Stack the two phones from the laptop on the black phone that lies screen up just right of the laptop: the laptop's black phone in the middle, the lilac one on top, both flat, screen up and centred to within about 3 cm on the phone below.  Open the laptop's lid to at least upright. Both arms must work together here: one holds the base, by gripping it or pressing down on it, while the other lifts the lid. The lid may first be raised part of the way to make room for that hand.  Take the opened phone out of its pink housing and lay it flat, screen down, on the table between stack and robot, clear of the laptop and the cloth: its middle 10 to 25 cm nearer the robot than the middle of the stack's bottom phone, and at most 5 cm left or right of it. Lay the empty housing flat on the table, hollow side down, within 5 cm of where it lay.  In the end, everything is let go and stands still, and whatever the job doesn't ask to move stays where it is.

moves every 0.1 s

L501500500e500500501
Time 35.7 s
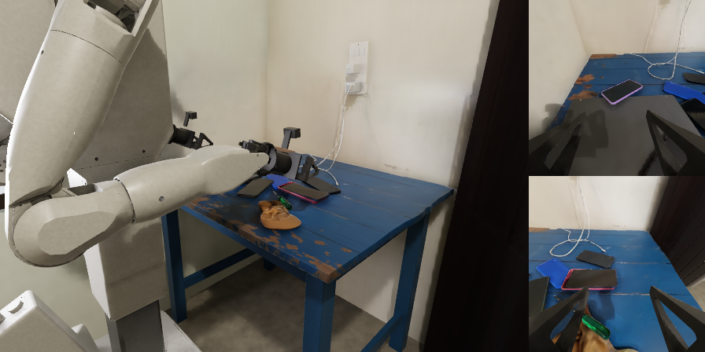C518 R530568475569535563568497427089e410559371 L440568565566535566570503428089e329558451

R501502499 L503504500500502501500e501501503
R501502499 L507506500500504502500e502503507
R501501499 L511507501500505502500e504505511
L516509502500507503500e506506515
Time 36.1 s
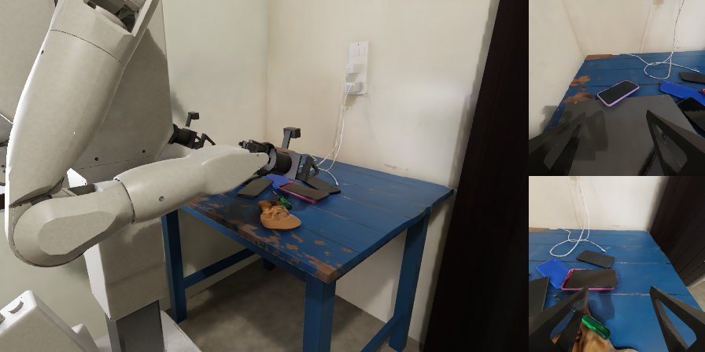C518 R530568475569535563568497427089e410559371 L444569564570535562565503424089e330559453

L519511502499509504500e507507519
L521512503499509504500e508508522
L523512503500510504500e509508524
L525514503500512505500e511509527
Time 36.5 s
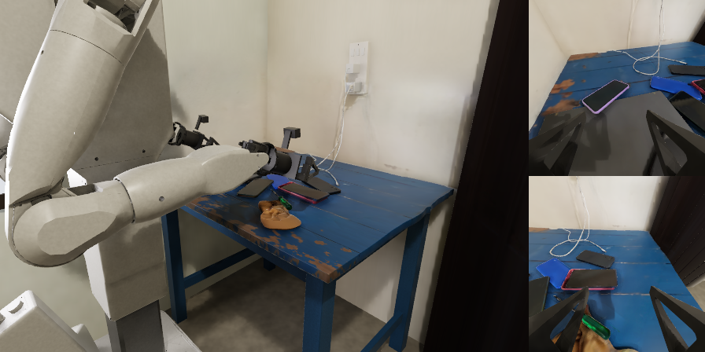C518 R530568475569535563568497427089e410559371 L453573564577539551553505415089e334562461

L525515504499512506500e512509530
L524515506499512506500e513508532
L524514506499513507500e514507534
L522515508499513508500e515506535
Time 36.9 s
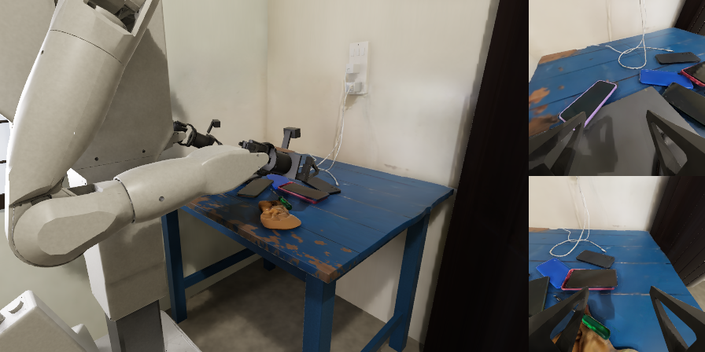C518 R530568475569535563568497427089e410559371 L464579564582547534535507407089e339565473

L522514509499513508500e516505537
L520514511499512508500e517504538
L517513513498512509500e517502539
L514512515497511509500e517501540
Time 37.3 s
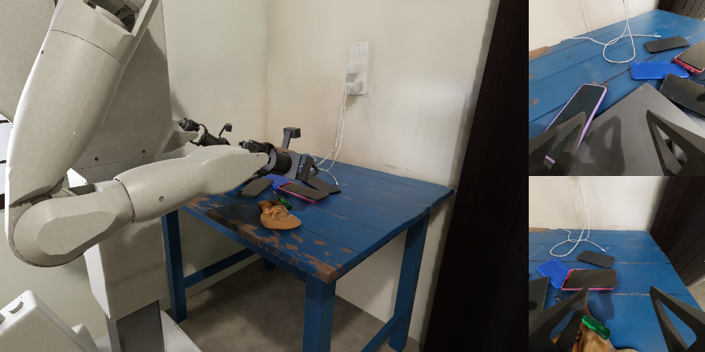C518 R530568475569535563568497427089e410559371 L472584565581555518518506402089e345566485

L512510518498510509500e517499540
L510509518498510510500e517497539
L507507519497509510500e517496539
L505504522497507510500e516494538
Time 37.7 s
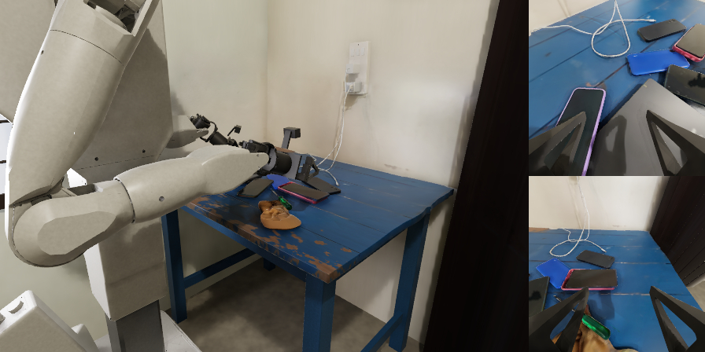C518 R530568475569535563568497427089e410559371 L477588570574567501500502400089e353565502

L503502524497506510500e516493537
L501501523497506509500e515492536
L500499523496505509500e514491534
L498498524496504509500e513490532
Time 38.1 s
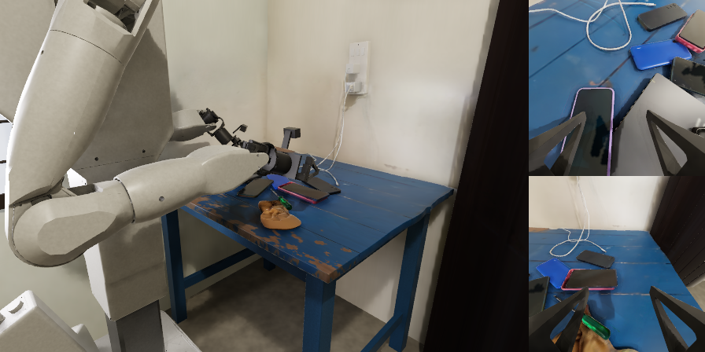C518 R530568475569535563568497427089e410559371 L478588577565575489490495401089e359562515

L497496525497503508500e512489530
L496494523497502507500e510489527
L495495521497501507500e509490524
L496495519497501507500e508490522
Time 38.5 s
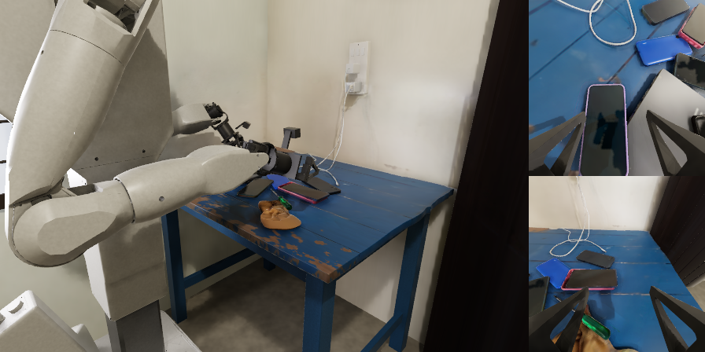C518 R530568475569535563568497427089e410559371 L477586583557581483486489402089e363559525

L496495517497500506500e507491519
L496494516498500504500e506492516
L495495514499500504500e504493513
L496498510499499503500e502495510
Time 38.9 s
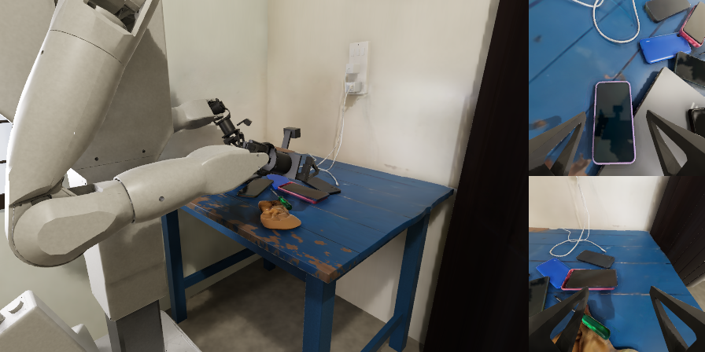C518 R530568475569535563568497427089e410559371 L476583588552583480486485402089e366556530

L497500507e501497506
L497502504e500499503
L497502502
L497502502
L497502502
L498502502
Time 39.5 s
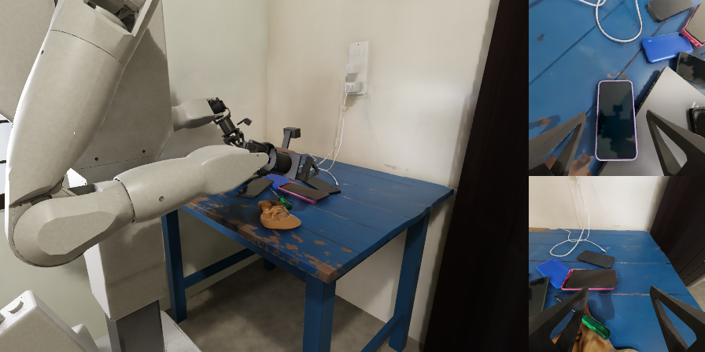C518 R530568475569535563568497427089e410559371 L475583589552583480486485402089e366555531

L498502502
hold
hold
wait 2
R494501505499495500500
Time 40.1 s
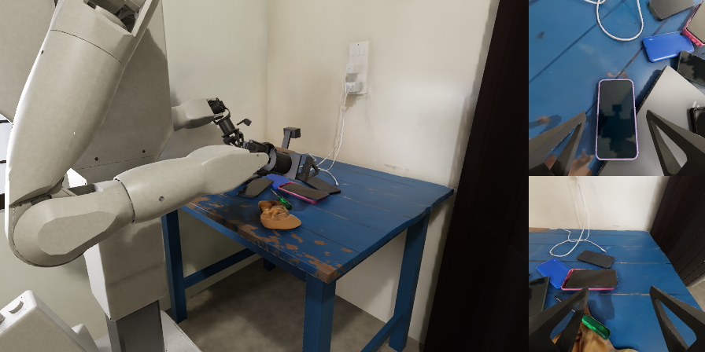C518 R530568475569535563568497427089e410559371 L475584589551584480487485402089e365555532

R489502510498490500500 L500501500
R479503517496481499500 L500502499
R473504521495476498500 L500502499
R482504513496483498500 L500502499
